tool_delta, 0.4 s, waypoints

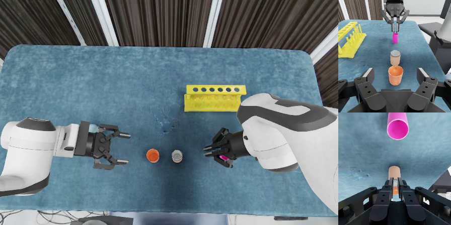R 125 747 171, -66 75 -1, 1 0 -100, 9. L -150 722 174, 89 45 -1, -1 -1 -100, 75. Camera 859, -1 92 39, 100 1 0

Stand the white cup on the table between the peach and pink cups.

R452502548502502502501 L500500500500500500499
